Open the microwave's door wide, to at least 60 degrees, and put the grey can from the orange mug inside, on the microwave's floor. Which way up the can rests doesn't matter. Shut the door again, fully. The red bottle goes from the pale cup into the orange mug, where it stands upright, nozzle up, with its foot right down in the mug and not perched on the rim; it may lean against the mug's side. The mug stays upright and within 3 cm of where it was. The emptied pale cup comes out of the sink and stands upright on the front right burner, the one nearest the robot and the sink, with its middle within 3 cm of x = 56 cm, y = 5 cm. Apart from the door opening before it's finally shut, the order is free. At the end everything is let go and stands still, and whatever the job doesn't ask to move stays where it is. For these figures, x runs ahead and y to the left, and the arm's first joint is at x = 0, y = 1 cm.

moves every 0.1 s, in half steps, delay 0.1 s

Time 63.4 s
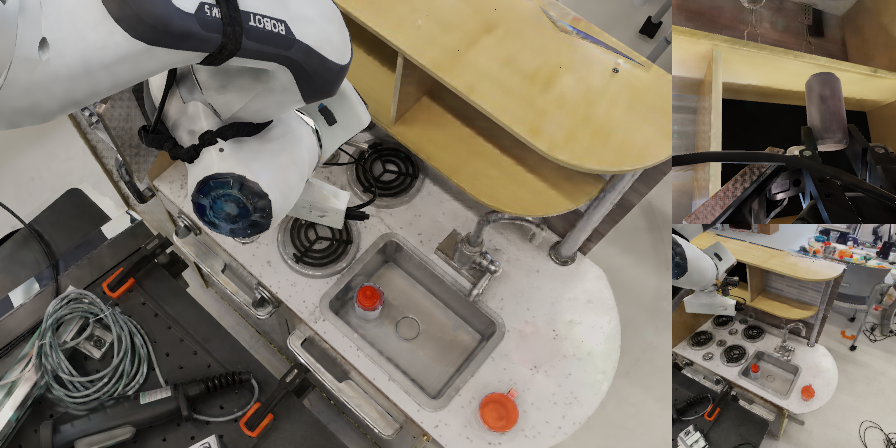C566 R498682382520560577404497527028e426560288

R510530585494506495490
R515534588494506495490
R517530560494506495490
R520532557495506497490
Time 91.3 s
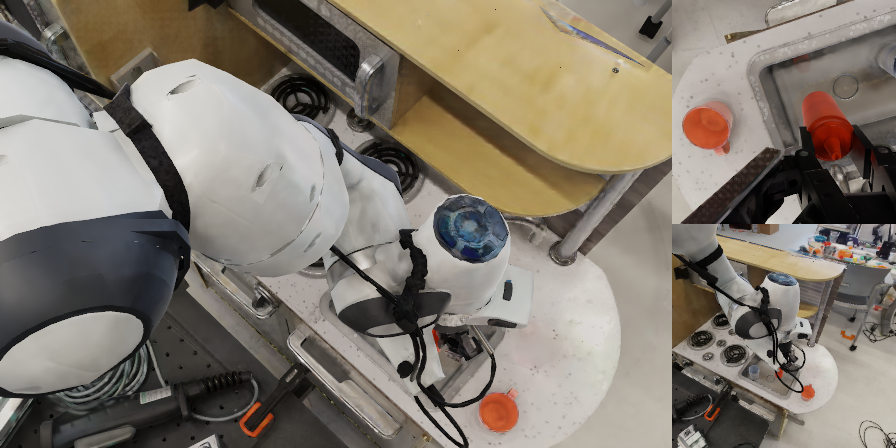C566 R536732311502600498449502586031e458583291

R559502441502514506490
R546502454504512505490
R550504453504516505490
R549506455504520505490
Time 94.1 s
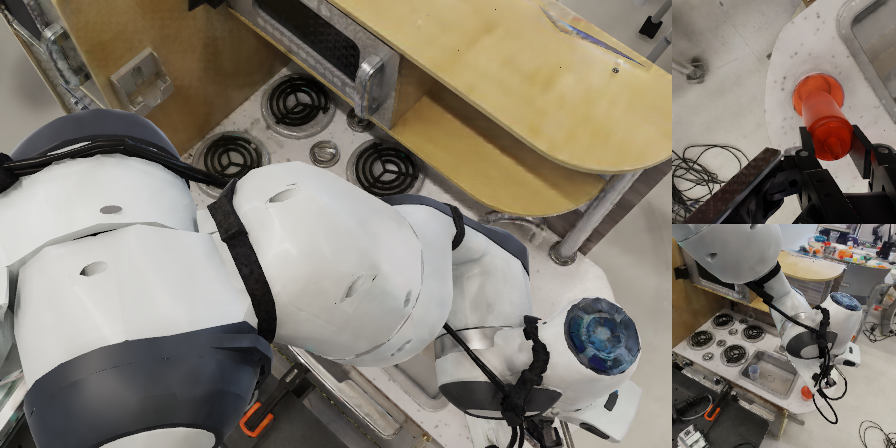C566 R558734289500600500478500598031e469593283

R514522510
R515536508
R514546504
R512540498
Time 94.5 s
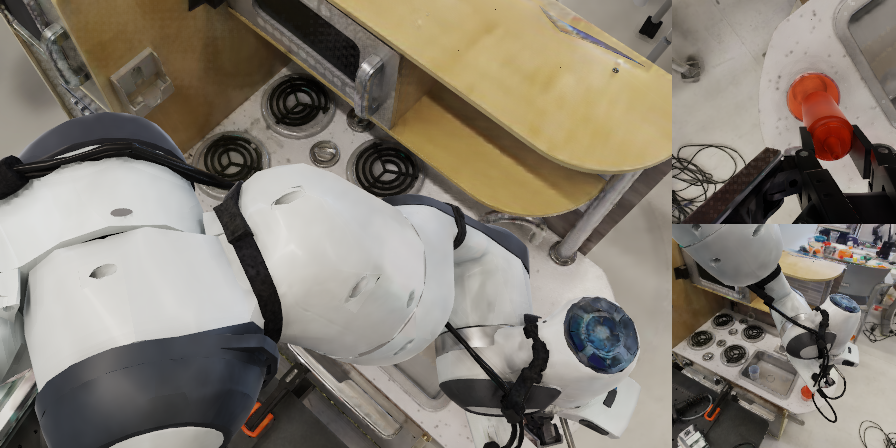C566 R559736291499600500477499597031e470595284

R511536496
R512532498
R512526498500500494490
R508522498
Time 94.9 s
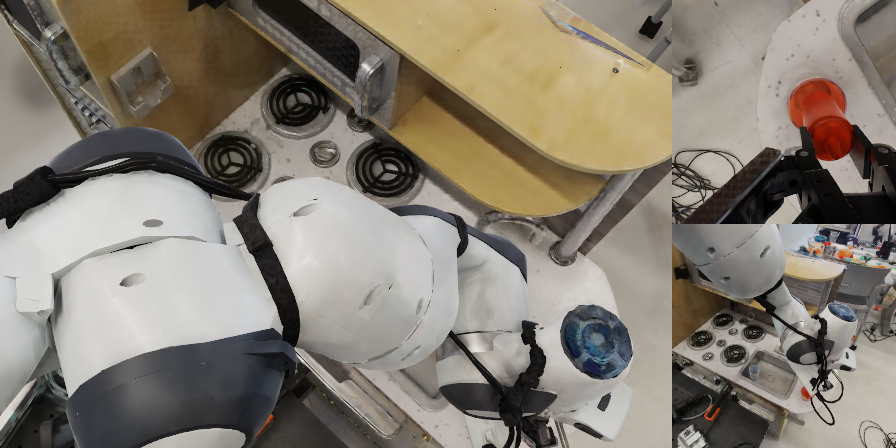C566 R559742291498600500477499597031e472599284

R505520496
R503518495
R503518495499500496490
R501518496
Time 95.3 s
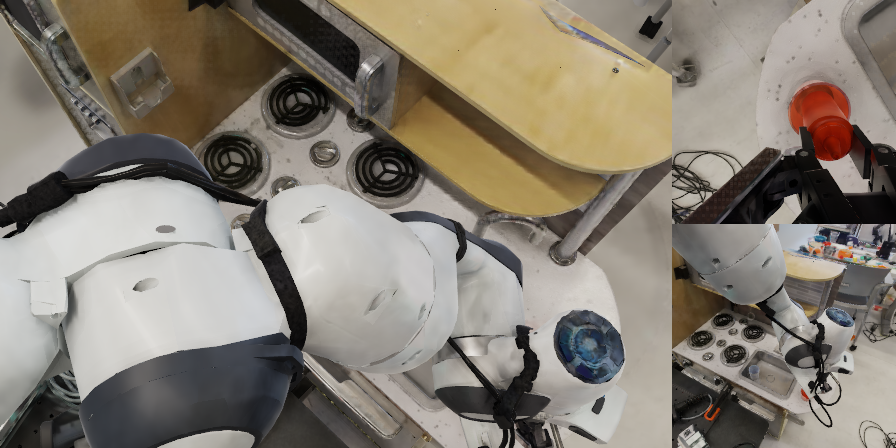C566 R558745290499600500477499597031e473601284

R503514495
R505508496
R508506498
R508506498
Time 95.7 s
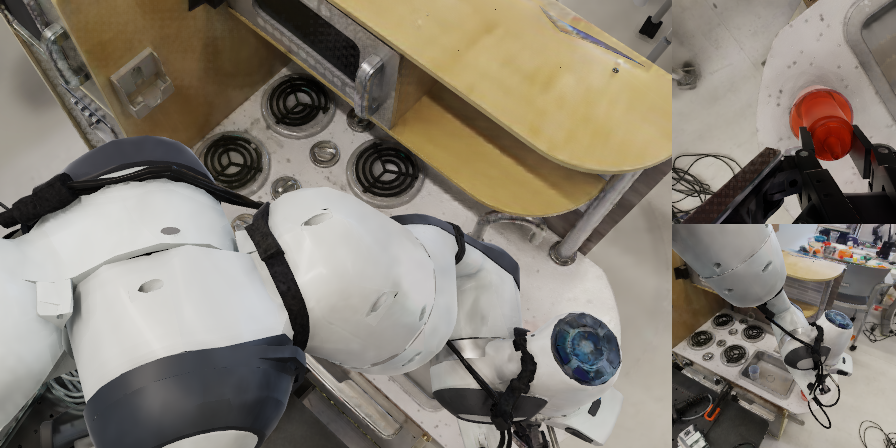C566 R557746290498600500477499597031e473601284

R508506498
R508506498
R506506498
R501506497
R499506498
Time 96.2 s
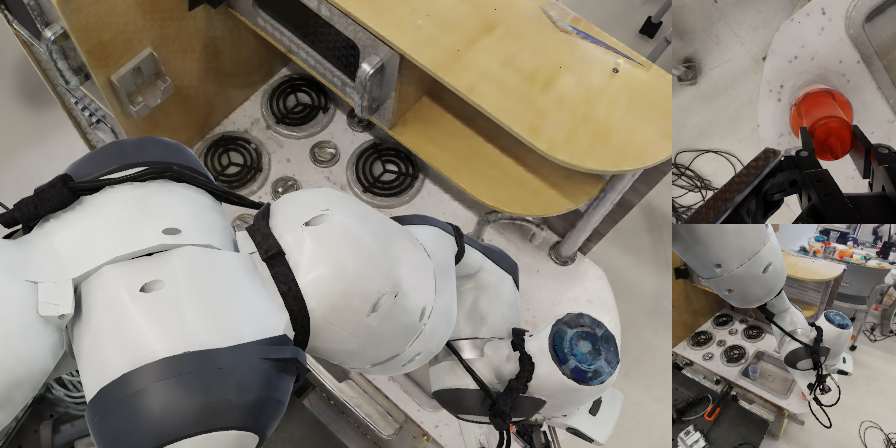C566 R559746290500600500477500597031e473602284

R497504497
R495504497
R495504497
R495504497
R495504497
R495504497
R495504497499500503528
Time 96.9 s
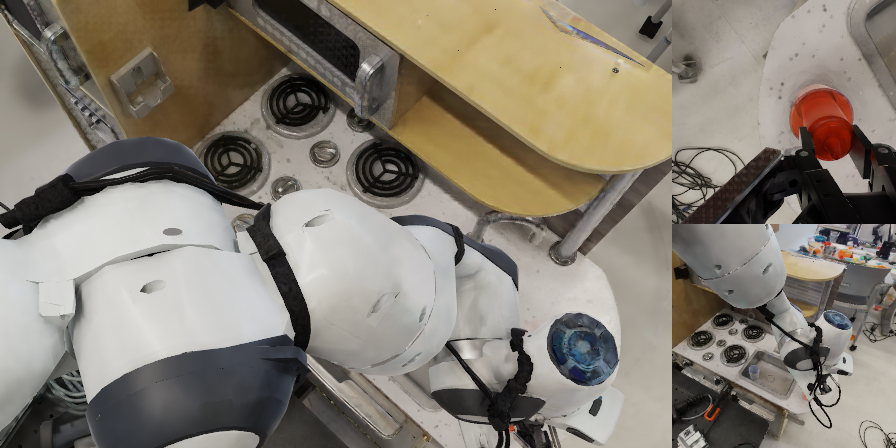C566 R559746290501600500477500597031e473602284

R495504497499500503528
R495504497499500503528
R496502499500500500523
R503492501500500500511
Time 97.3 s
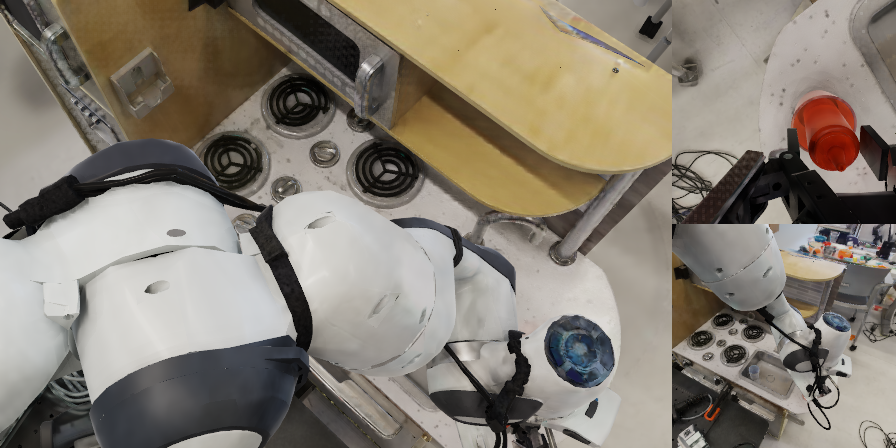C566 R558748289500600500477500597054e473603284

R508484504
R506482506
R506482505
R501486502
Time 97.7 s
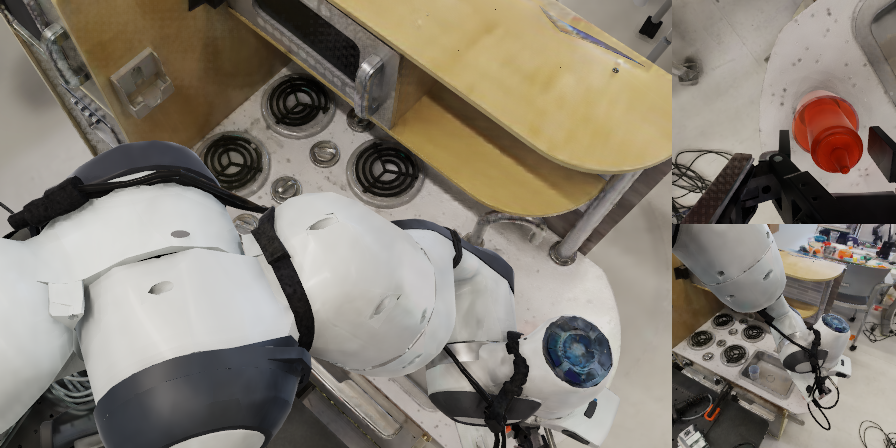C566 R558748290500600500477501597060e474603284

R496488501
R494490500
R491494499
R491464499
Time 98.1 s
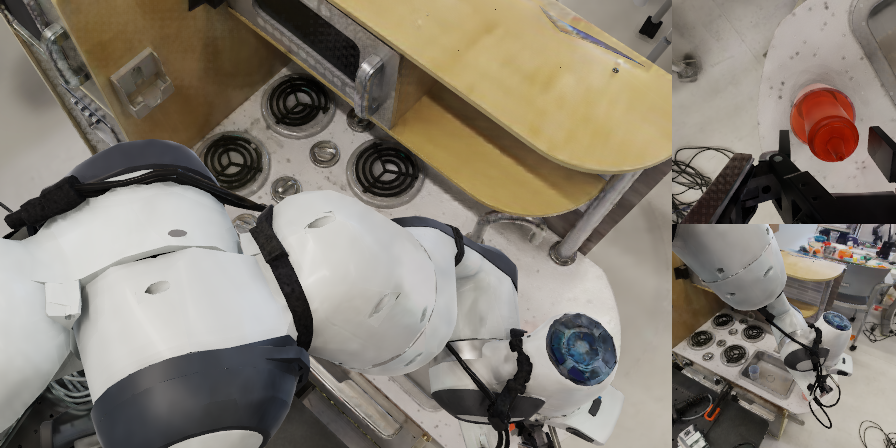C566 R559747290501600500477500597060e473602284

R492436496
R478414509501496502500
R459402523501490502500
R434432542501482502493
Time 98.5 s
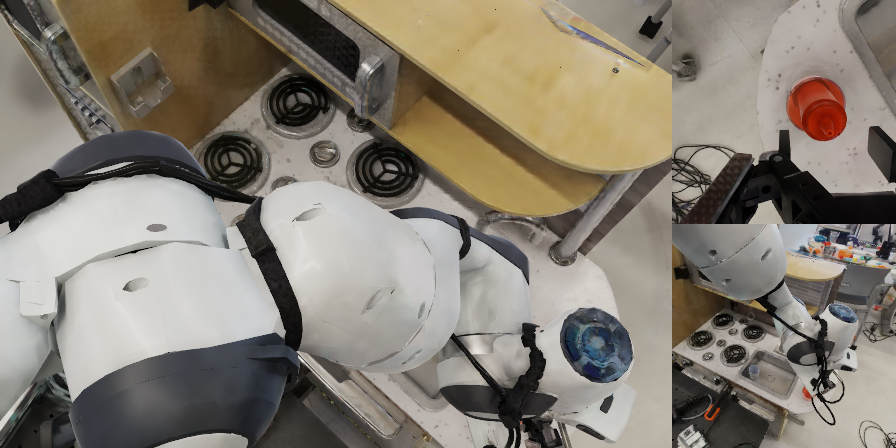C566 R560739291500600502477498597060e471598284

R418466553501476502493
R409496558499472503494
R432508538498480501500
R441512538499480498500
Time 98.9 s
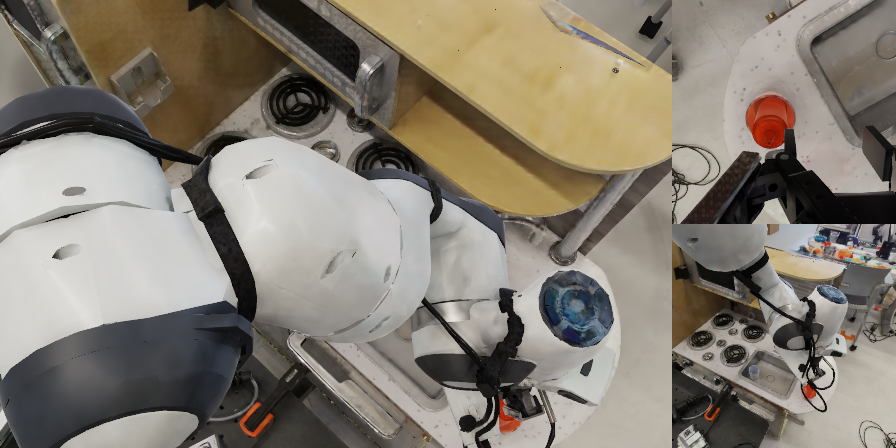C566 R550733300497600504467495594053e466589285

R443512539501478497500
R436510550501474497500
R451504537501480496500
R450504541501480496492
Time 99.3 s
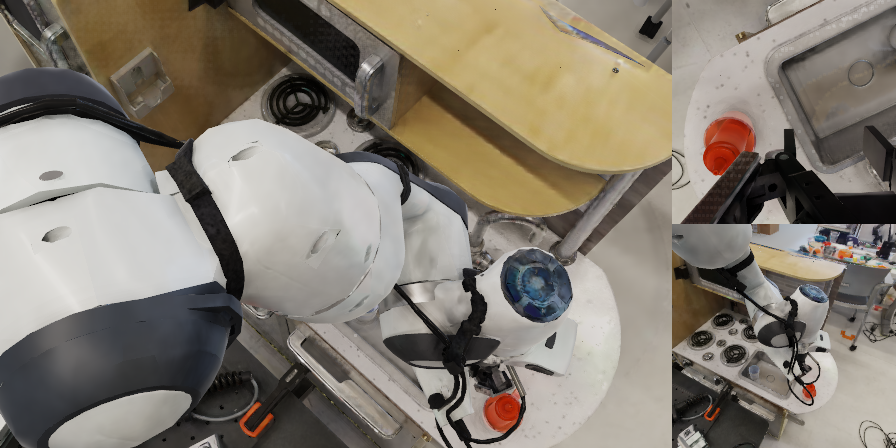C566 R540735309495600506457492590053e464587287

R445504545501478496492
R437506553501474496492
R451504538501480496500
R451516538501482496500
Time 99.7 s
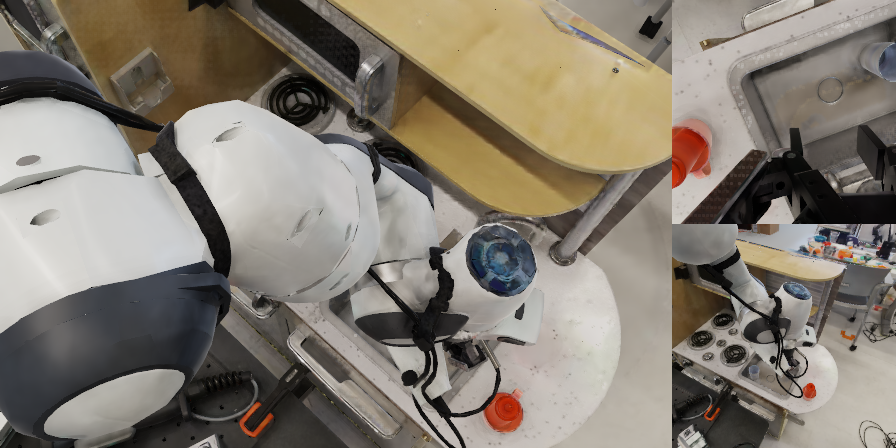C566 R533736316493600507450490586045e462586288

R451526538501482496500
R447538544501482496500
R462532531500486494500
R467550529498490494500
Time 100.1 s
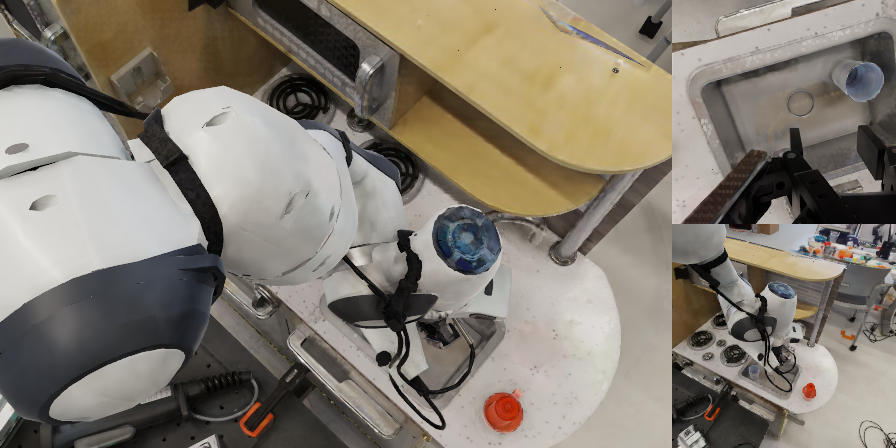C566 R524739323492599508443488582045e461586290

R474566525498492494500
R479576526498494494500
R483578524498496494500
R488572523498496494500
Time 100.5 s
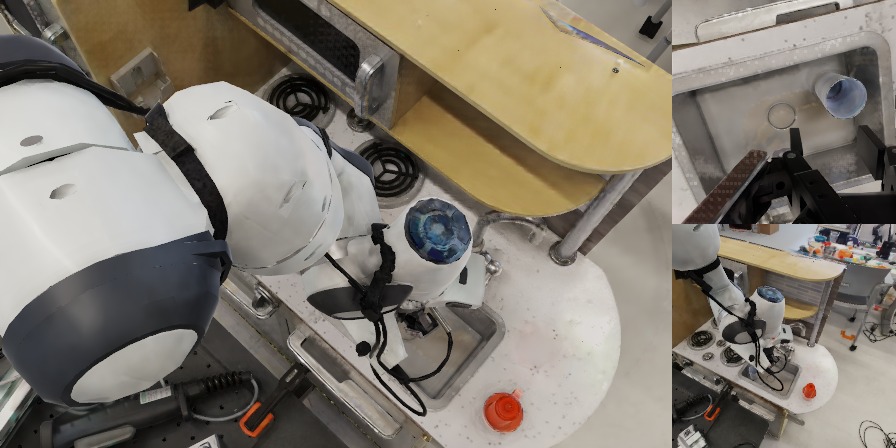C566 R518744327491599508440488579045e461588292

R497562522500498494500
R505554522500500494500
R509548520500500494500
R510542518500502494500
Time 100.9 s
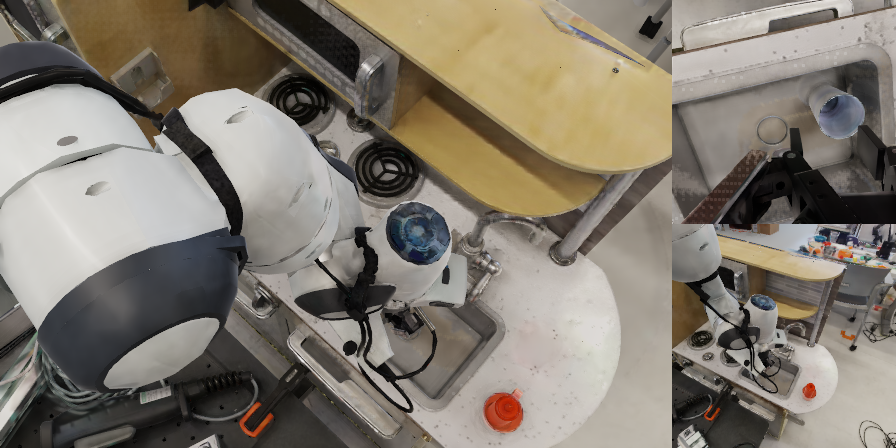C566 R515751328491599507439489578045e463592294

R510540518500502494500
R508540518500502494500
R508540518500502494500
R508540518500502494500
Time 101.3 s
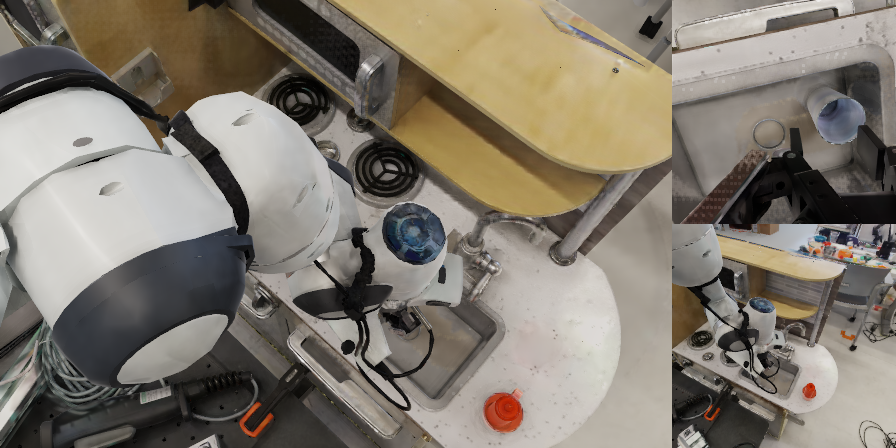C566 R514754329491599507438489578045e464595296

R509534516500504494500
R511530513500504494500
R512526513500504494500
R512524511500504494500
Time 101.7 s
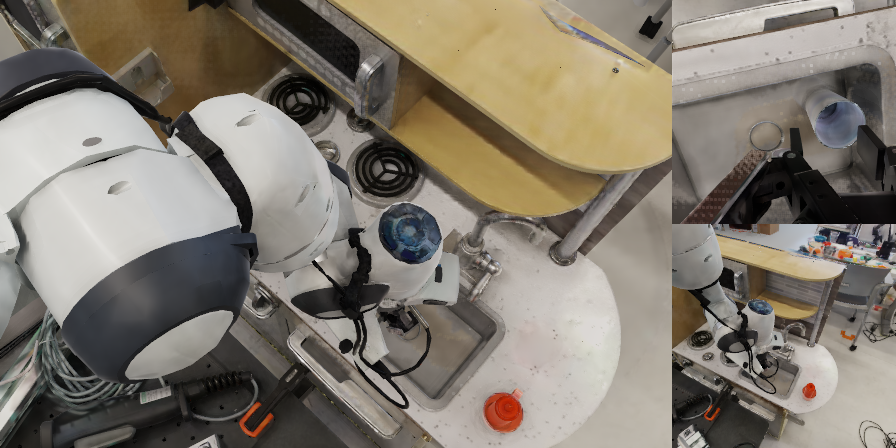C566 R514755330492599507438489578045e464596296

R512522511501504496500e509524503
R512522511501504496500e511522503
R509522510
R508516506
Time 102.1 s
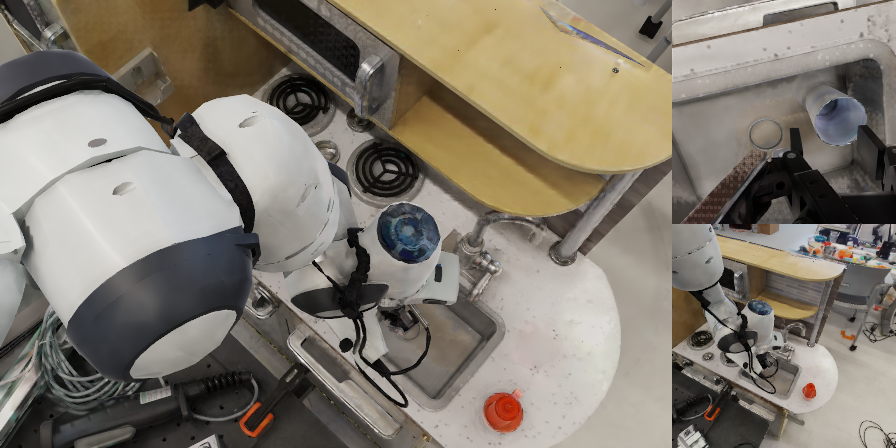C566 R515756331493599508439490579045e464597297

R506510500
R504502499
R501496497
R501494497
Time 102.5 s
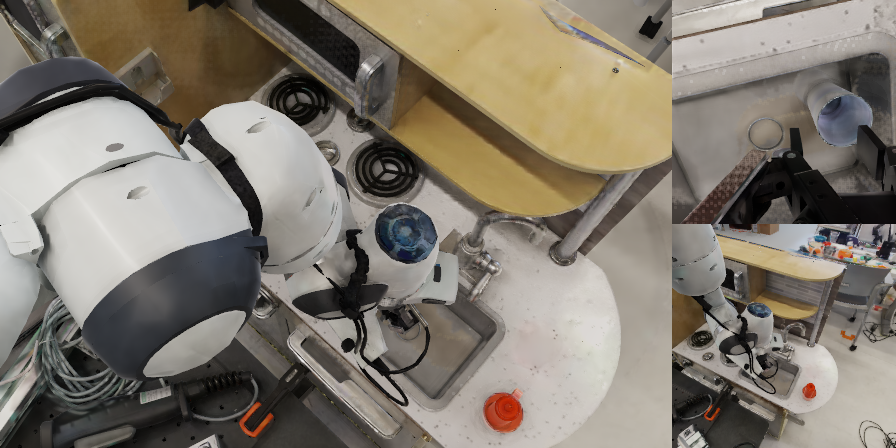C566 R515759332494600507439491579045e465600297

R499494498
R497494499
R496494499
R496494499
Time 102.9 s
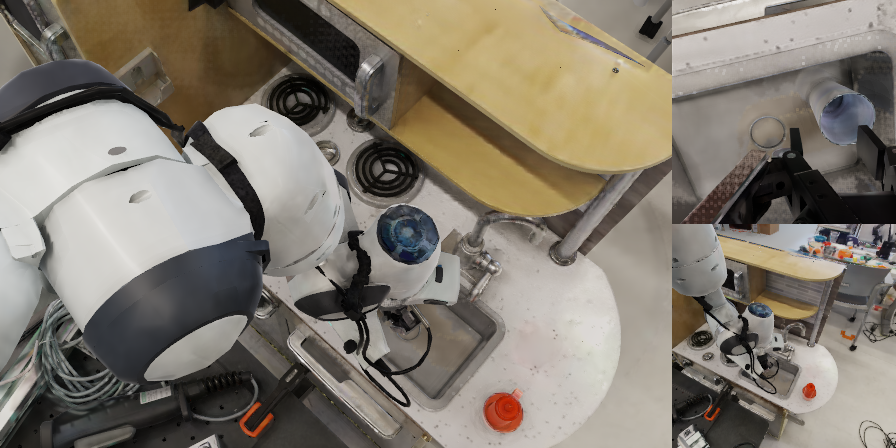C566 R516759332494600507439490579045e465600297

R496494499
R497494499
R497494499
R497494499
R506506505501500497494
R512518511501500497494
R512532513501500497491
R512544511
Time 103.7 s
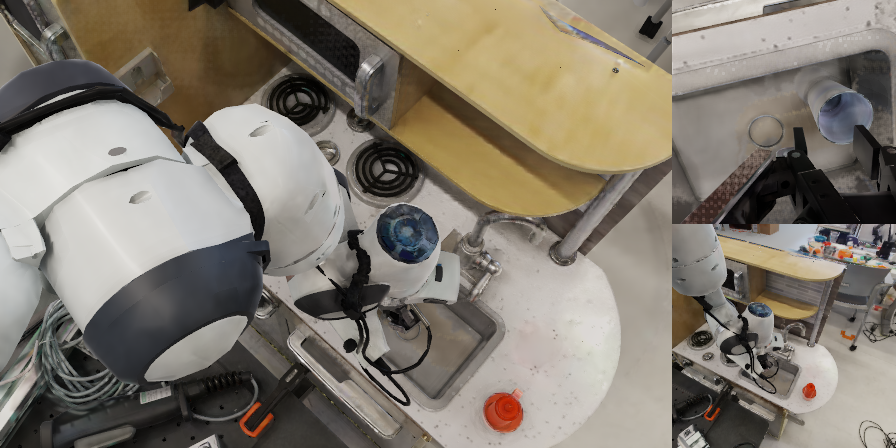C566 R516759332494600508439490579040e466600297

R509550510
R506554505
R505552503
R503546501
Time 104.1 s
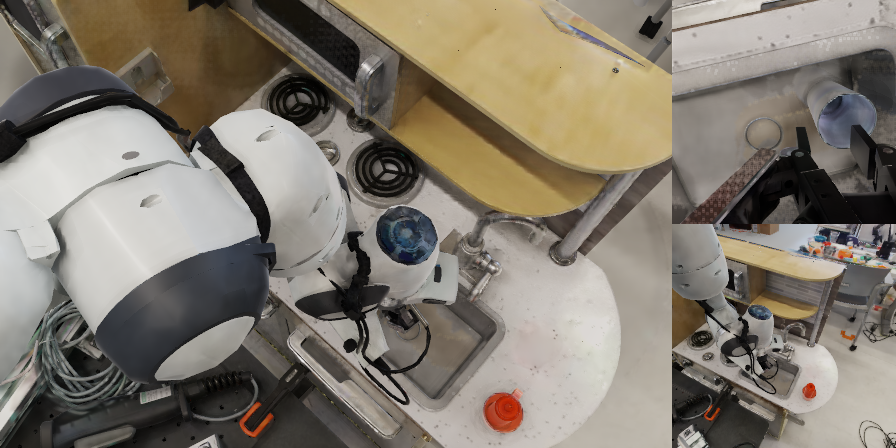C566 R516762333494600508439490579036e466603297

R503542501
R502540499
R502538499500500500500
R502538499
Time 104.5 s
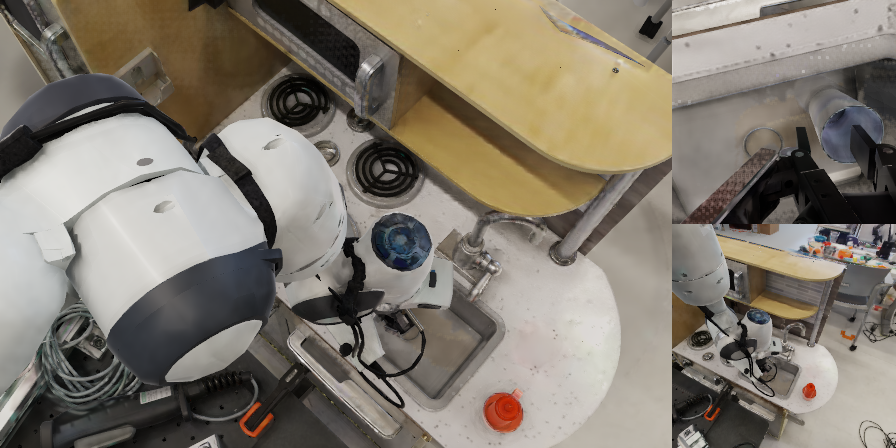C566 R514765332494600508439490579036e467605298

R507532502
R508528504
R508524504
R508522504
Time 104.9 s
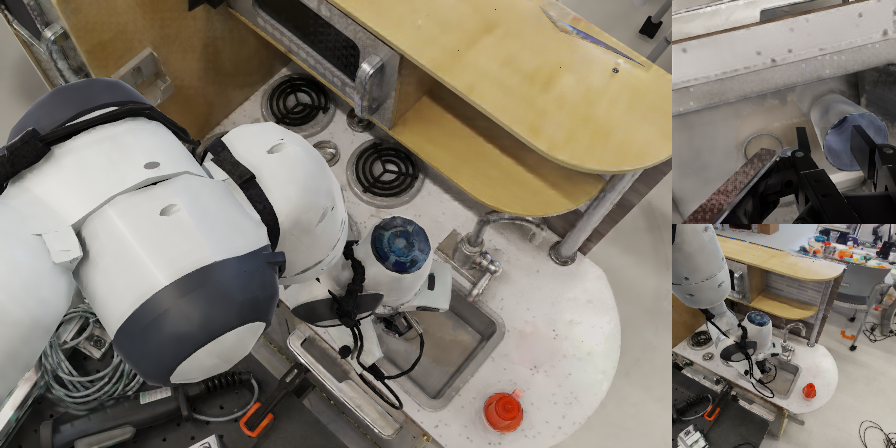C566 R514767332494600508439490579036e468607298

R507522502
R505522503
R504516501
R504510501
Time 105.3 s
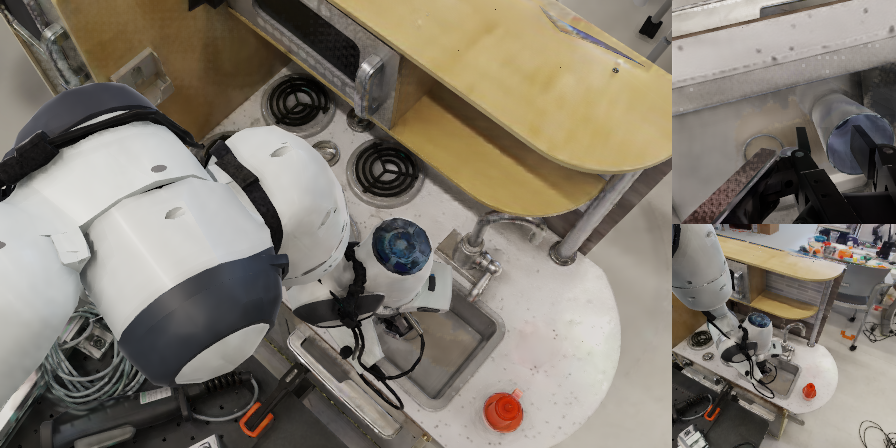C566 R515769332494600508439490579036e468608298

hold
hold
R500494500
R498494501
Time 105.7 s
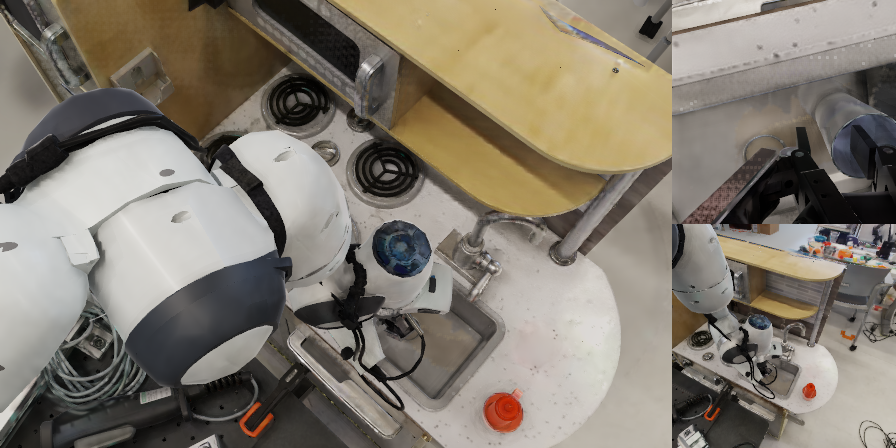C566 R515770332494600508440490579036e468610298

R497494499
R497494499
R497494499
R497494499
R497494497
R497494497
R497496497500500500463
